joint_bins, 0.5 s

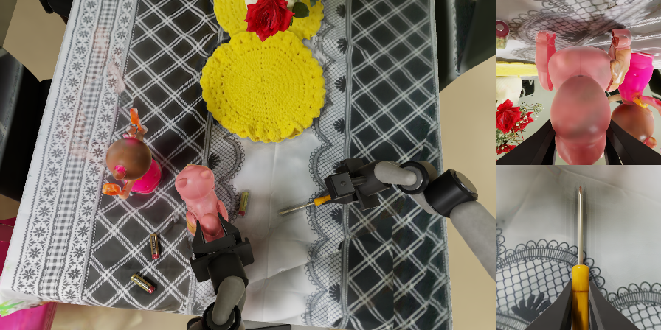R joints -23 39 -32 -81 -5 -8 -73, 498 -129 15, -13 63 -76, 98 20 0, 13. L joints -59 37 -113 -105 -104 45 -74, 463 114 89, 86 20 -48, -23 97 -1, 36. Torso joints 616. Base. Camera 359 96 804, 28 -8 -96, -11 -99 5

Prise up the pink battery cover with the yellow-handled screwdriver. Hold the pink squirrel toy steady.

122 145 128 106 145 140 125 0 105 156 138 87 157 118 152 0 128 128 128 128
